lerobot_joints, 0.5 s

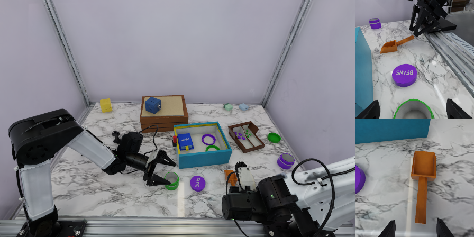R joints 89 73 33 -46 40 85, 116 -219 65, 65 4 -76, 4 -100 -2, 43. L joints -45 110 38 44 55 26, 181 21 80, -22 -94 -27, -97 24 -5, 77. Camera -180 1 658, 76 -1 -64, 0 -100 1
{"right_j1.pos": 88.6, "right_j2.pos": 72.8, "right_j3.pos": 32.7, "right_j4.pos": -45.5, "right_j5.pos": 40.0, "right_j6.pos": 85.1, "right_grip.pos": 45, "left_j1.pos": -44.8, "left_j2.pos": 109.9, "left_j3.pos": 38.4, "left_j4.pos": 43.8, "left_j5.pos": 55.3, "left_j6.pos": 25.8, "left_grip.pos": 81}

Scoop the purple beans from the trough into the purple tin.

{"right_j1.pos": 88.8, "right_j2.pos": 73.0, "right_j3.pos": 30.7, "right_j4.pos": -45.2, "right_j5.pos": 43.2, "right_j6.pos": 87.0, "right_grip.pos": 46, "left_j1.pos": -44.8, "left_j2.pos": 109.9, "left_j3.pos": 38.4, "left_j4.pos": 43.8, "left_j5.pos": 55.3, "left_j6.pos": 25.8, "left_grip.pos": 81}
